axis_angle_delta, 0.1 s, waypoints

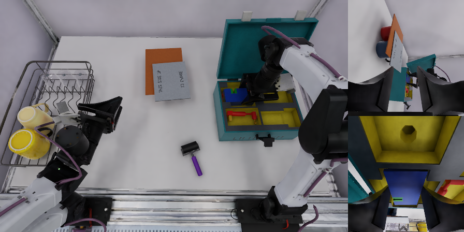R 387 -258 88, 4 -2 -100, -100 -5 -4, 56. L 294 177 186, 98 -17 -12, 8 -23 97, 45. Camera -1 0 728, 43 0 -90, 1 -100 0

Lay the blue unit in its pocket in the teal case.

right position: 0.0 0.1 0.3; rotation: 0.27 0.75 0.60 0.3; gripper: 4.0
left position: 0.0 0.0 0.0; rotation: -0.40 -0.82 0.42 0.5; gripper: 4.4
